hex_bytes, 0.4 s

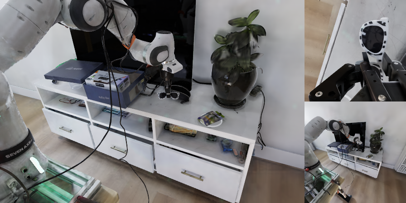R 50 587 991, 3 100 8, 12 -8 99, 25. Camera 700, -4 54 84, 100 7 0

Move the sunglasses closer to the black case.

8098E97D37AD7DBA91FF7
